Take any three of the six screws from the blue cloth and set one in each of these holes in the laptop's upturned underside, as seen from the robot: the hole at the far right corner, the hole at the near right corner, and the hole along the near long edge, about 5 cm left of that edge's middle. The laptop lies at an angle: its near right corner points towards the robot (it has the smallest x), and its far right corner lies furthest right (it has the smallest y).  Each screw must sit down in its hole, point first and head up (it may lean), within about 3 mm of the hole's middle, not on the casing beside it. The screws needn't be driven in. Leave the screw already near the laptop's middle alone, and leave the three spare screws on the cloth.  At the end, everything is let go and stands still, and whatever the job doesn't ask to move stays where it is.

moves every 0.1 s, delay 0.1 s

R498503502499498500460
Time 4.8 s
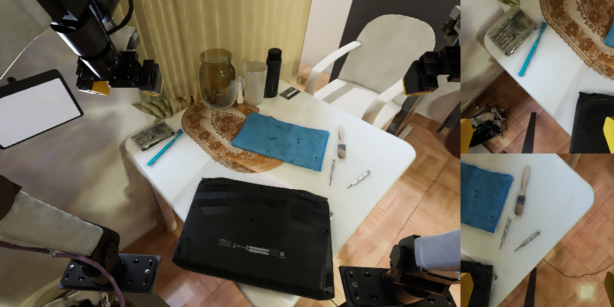C548 R601572353502588548600501494093 L447573366500588547600501498093

R496505504497496500460
R490516510495493499460
R484525516493489499461
R479531521492487498471
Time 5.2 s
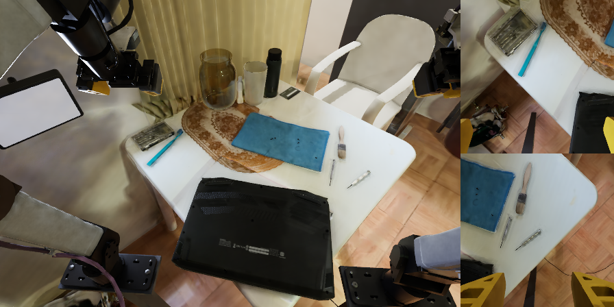C548 R600575354500589545600502497034 L447573366500588547600501498093

R480532524493488497490
R481531525495489497500
R482531525496490496500
R482530526496490496500
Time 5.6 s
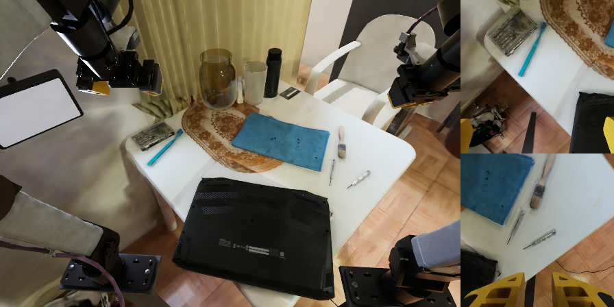C548 R592586360494593536600503510015 L447573366500588547600501498093

R482531526496490495500
R482532526496490495500
R483533525496490495500
R483532525496490496500
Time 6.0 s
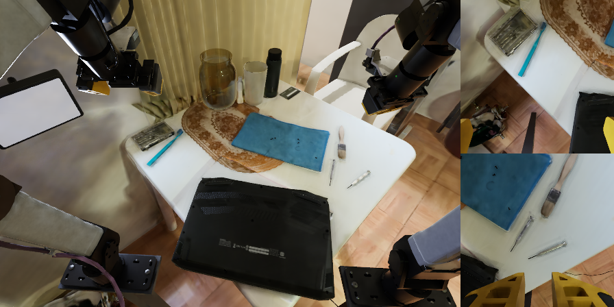C548 R585596368492595530598502520015 L447573366500588547600501498093

R482533525495490496500
R481533524495490496500
R481532524495489495500
R481530526496489495500
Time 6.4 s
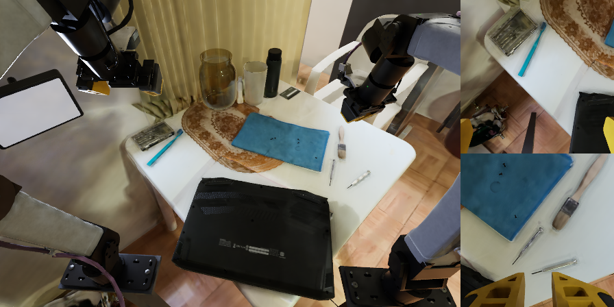C548 R579608375491597522596502529015 L447573366500588547600501498093

R481527528497489496500
R481525529498489496500
R480525528498489496500
R480526527497488496500
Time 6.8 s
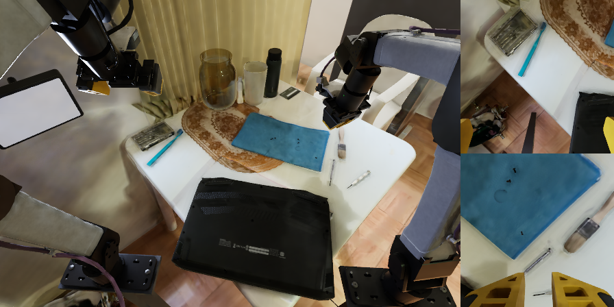C548 R572619382491599514592503539015 L447573366500588547600501498093

R480527527497488496500
R480528526496488495500
R481528524496488495500
R482526521495488495500
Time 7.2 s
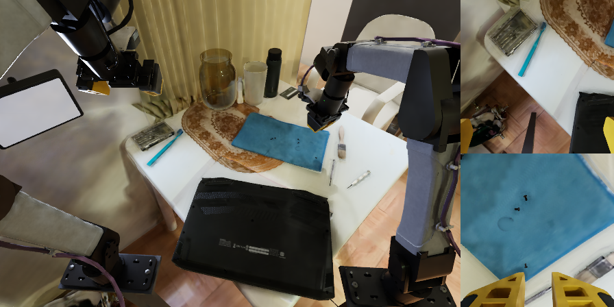C548 R566629390492599510587503548015 L447573366500588547600501498093

R487520513495490496500
R491516510495491496500
R493513504494492495500
R494512502494492495500
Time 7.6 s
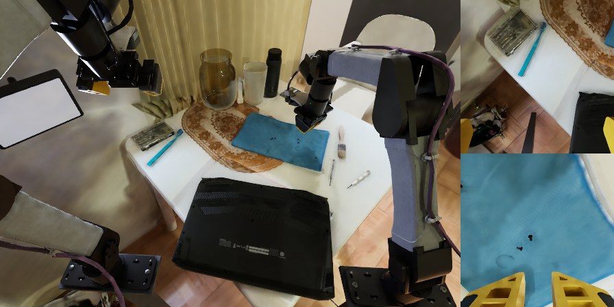C548 R561636398492599508583502556015 L447573366500588547600501498093

R494513498493492495500
R496512495492493496500
R498510495492494496500
R499508494493495496500
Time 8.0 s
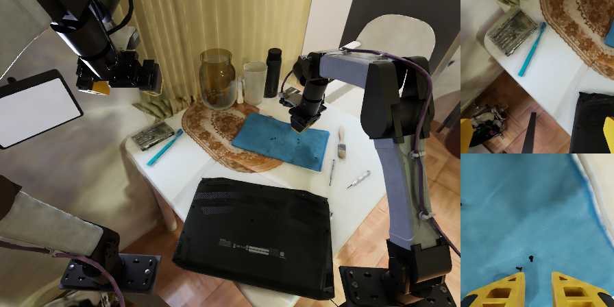C548 R558639401493600506580502560015 L448573366500588547600501498093

R499508493493495496500
R498509493492494495500
R497510494492493495500
R499509492492494495500
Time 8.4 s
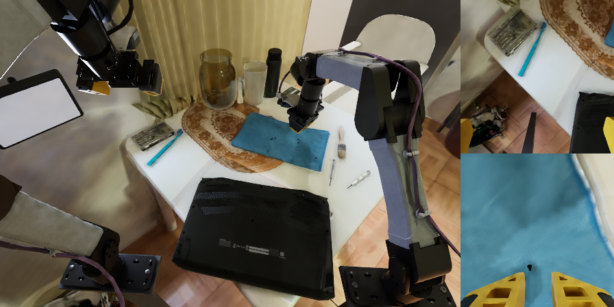C548 R557640402493600505578502563015 L448573366500588547600501498093

R501507488492495496500
R502504487493497496500
R502502489494497496500
R502502490495498497500
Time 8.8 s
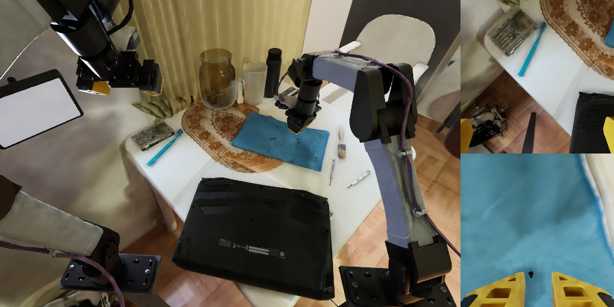C548 R557642402494600502576503565015 L448573366500588547600501498093

R502502491495498497500
R502503491495498497500
R501503493496498498500
R501503495497499498500
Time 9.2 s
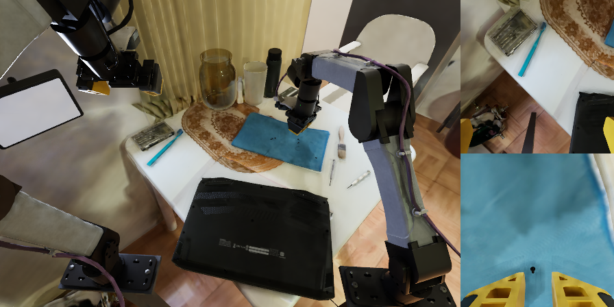C548 R557642401496600500575503566015 L448573366500588547600501498093

R501501497
hold
hold
hold
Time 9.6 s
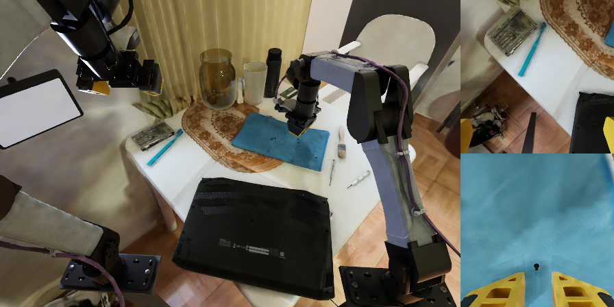C548 R557642400498600497575504566015 L448573366500588547600501498093

hold
R499501501
R499502501
R498503502
R498504502
R497505502
R497506502501501501500
R498506502
R498506502
R498506502
R498507502
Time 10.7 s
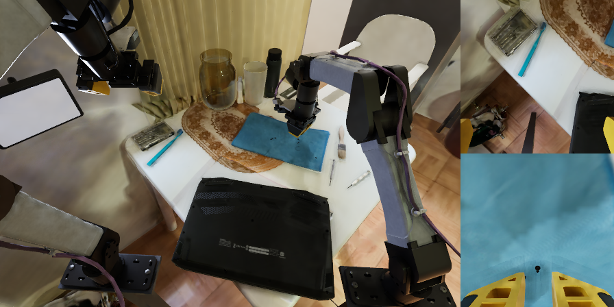C548 R557643400498600497575504567015 L448573366500588547600501498093

R498507501
R499508501
R499508501
R499508501
R499508501
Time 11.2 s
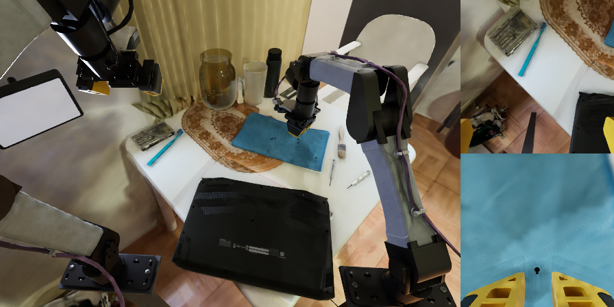C548 R557643400498600497575504567015 L448573366500588547600501498093

R499508501
R499506500
R499503501
R499501501
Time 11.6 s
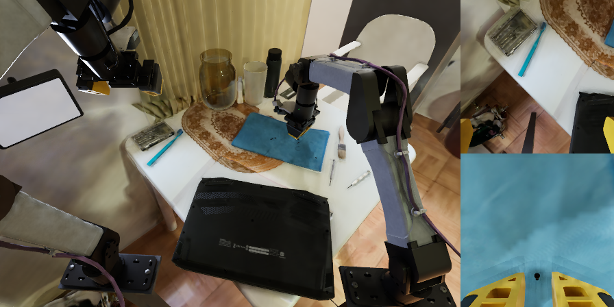C548 R557645400498600497575503567015 L448573366500588547600501498093

hold
hold
hold
hold
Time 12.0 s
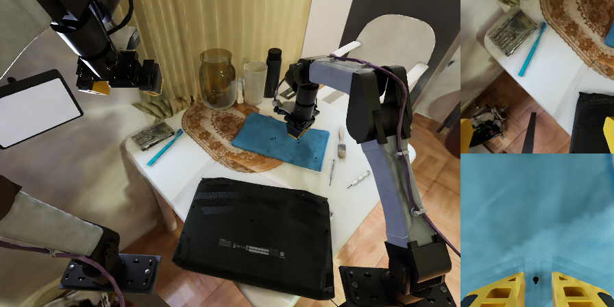C548 R557645400497600498575503567015 L448573366500588547600501498093

R499500499
hold
hold
hold
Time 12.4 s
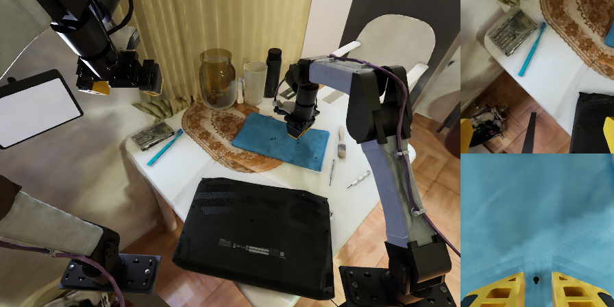C548 R557645400498600498575503566015 L448573366500588547600501498093

R499501499
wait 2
R498500501
R499500502
hold
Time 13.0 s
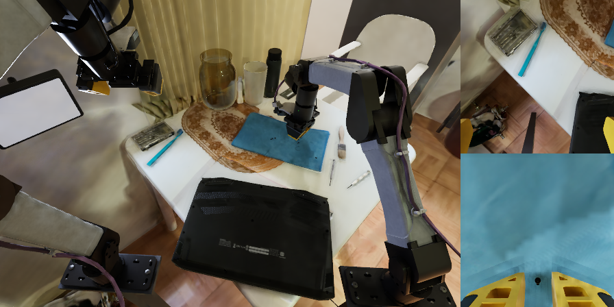C548 R557646400498600498575503566015 L448573366500588547600501498093

hold
R500500501
R500501501
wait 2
R500502500
hold
R500502500
R500502499
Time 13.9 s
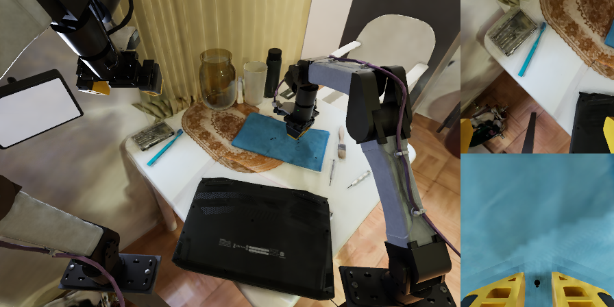C548 R557646400497600498575503566015 L448573366500588547600501498093

R500503499
R500503499
R500503499
R501503498
R500503498
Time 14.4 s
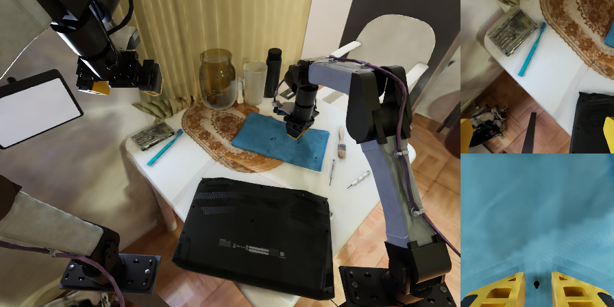C548 R557646400497600499575503566015 L448573366500588547600501498093

R500503499
hold
R500501501
R500501501
hold
hold
hold
hold
R500500500
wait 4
R501501499
hold
R501501499
R500500500
hold
hold
hold
R500497501
R500493501
R500490501
R500487501
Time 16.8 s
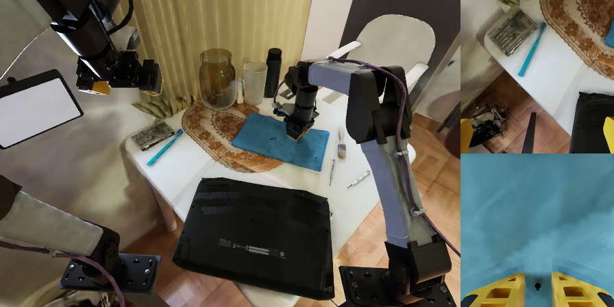C548 R557647400497600498575503566015 L448573366500588547600501498093

R500488500
R500489498
R501491496
R501492496
